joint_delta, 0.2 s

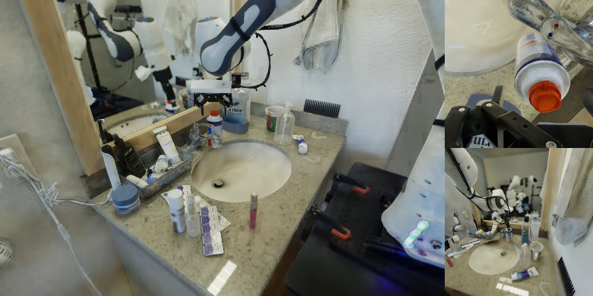R joints -3 32 0 -100 -13 138 61, 689 -59 136, 9 -15 -98, 83 56 -1, 88. Camera 108 587 489, 55 -66 -50, -77 -64 -1

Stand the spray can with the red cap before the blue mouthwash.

R500530497504496527507500
